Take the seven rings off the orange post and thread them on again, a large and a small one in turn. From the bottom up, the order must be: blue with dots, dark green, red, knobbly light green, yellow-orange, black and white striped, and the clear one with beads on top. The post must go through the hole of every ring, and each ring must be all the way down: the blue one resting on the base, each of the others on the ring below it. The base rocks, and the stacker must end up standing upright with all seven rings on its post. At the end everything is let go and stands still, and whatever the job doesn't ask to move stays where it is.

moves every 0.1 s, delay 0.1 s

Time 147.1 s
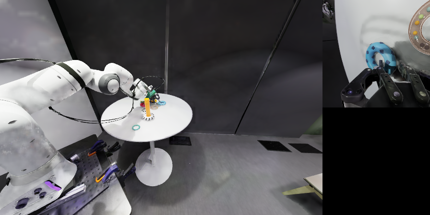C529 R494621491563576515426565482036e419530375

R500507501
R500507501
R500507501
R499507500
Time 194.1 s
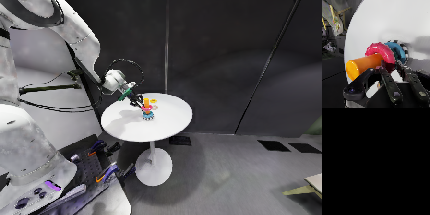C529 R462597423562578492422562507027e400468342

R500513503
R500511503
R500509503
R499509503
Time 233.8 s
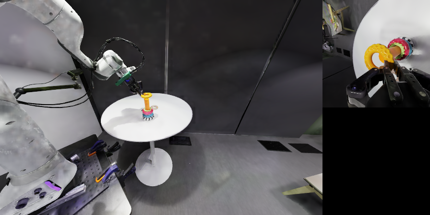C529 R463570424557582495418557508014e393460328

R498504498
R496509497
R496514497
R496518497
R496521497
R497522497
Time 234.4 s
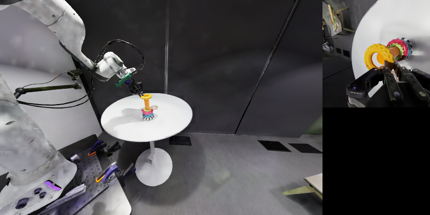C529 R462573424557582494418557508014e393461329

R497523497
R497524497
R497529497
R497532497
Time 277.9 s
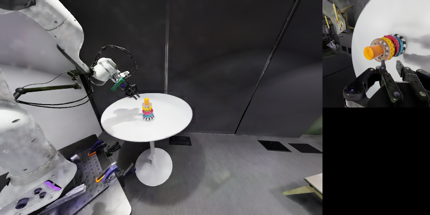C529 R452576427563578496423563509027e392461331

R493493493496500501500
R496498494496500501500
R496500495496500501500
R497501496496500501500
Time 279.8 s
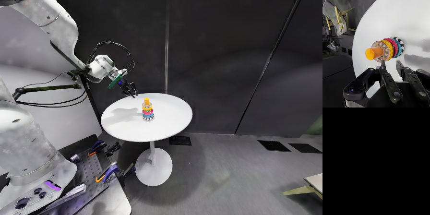C529 R450573425563578493423563507027e390460329

R500501502
hold
hold
hold
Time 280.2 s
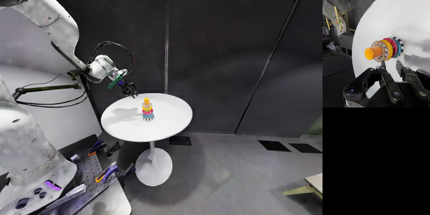C529 R450574425562578493423563507027e390461329

hold
hold
hold
hold
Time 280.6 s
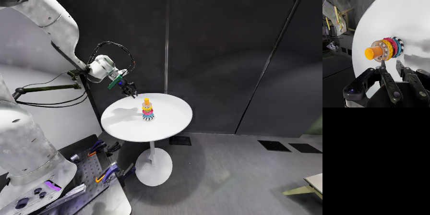C529 R450574425562578493423563507027e390461329

hold
hold
hold
hold
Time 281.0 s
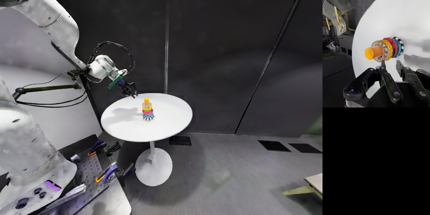C529 R450574425562578493423563507027e390461329

hold
hold
hold
hold
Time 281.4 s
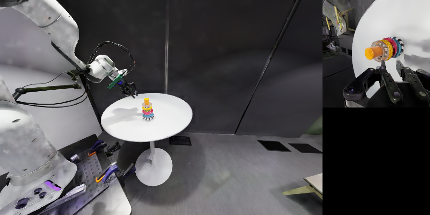C529 R450574425562578493423563507027e390461329

done
